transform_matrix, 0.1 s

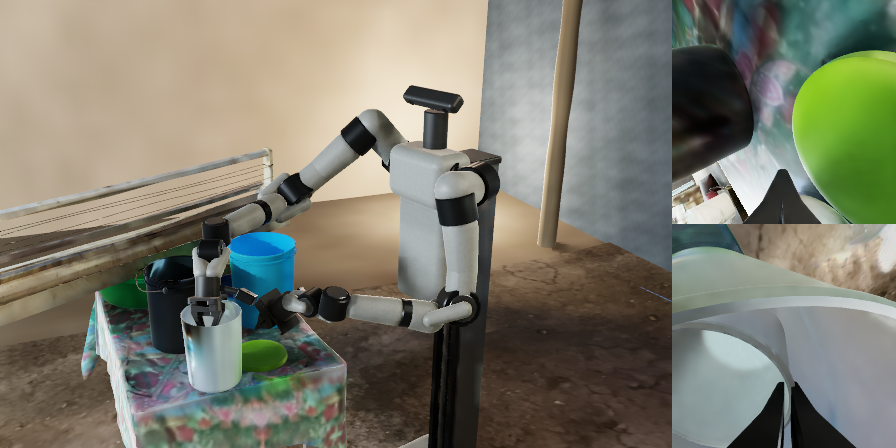R 642 -50 127, 21 28 -94, 61 71 35, 3. L 482 -105 80, 28 -68 -68, -26 63 -73, 0. Base. Camera 1226 1273 912, -54 -77 -34, -82 58 0
right matrix: -0.768 0.606 0.206 0.642 0.640 0.714 0.284 -0.050 0.025 0.350 -0.936 0.127; gripper: 0.003
left matrix: -0.926 -0.255 0.280 0.482 -0.379 0.628 -0.680 -0.105 -0.002 -0.735 -0.678 0.080; gripper: 0.000
base: 0.000 0.000 0.000

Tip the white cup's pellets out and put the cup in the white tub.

right matrix: -0.767 0.609 0.202 0.641 0.641 0.713 0.285 -0.049 0.030 0.349 -0.937 0.111; gripper: 0.017
left matrix: -0.924 -0.259 0.281 0.483 -0.382 0.628 -0.678 -0.104 -0.001 -0.734 -0.680 0.080
